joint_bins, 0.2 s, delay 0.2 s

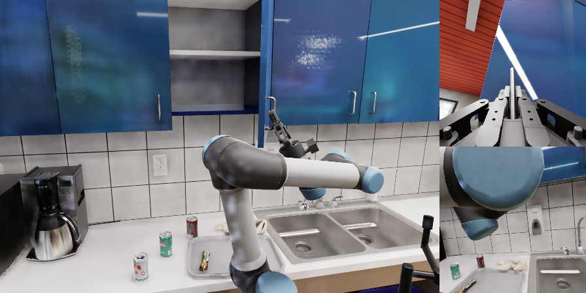R joints -259 -103 113 -306 -73 149, 222 -58 664, 20 46 87, 92 -40 0, 8. Camera -686 313 784, 95 -20 -22, -21 -98 0

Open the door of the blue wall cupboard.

126 134 123 126 124 136 1
